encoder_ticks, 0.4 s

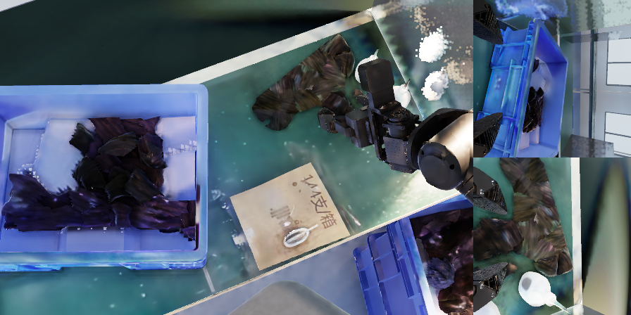R joints -4 -51 14 -103 -69 41 -25, 500 -371 26, 65 -1 -76, -2 -100 0, 70. L joints 74 6 7 -148 9 -4 -5, 259 232 190, 95 -12 -29, -12 -99 3, 92. Camera 134 2 1101, 30 -12 -95, -38 -93 0
2005,1464,2209,880,1268,2513,1762,70,2892,2116,2126,367,2154,2007,1993,92

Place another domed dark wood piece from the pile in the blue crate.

2029,1460,2230,900,1320,2461,1821,44,2892,2116,2126,367,2154,2007,1993,92
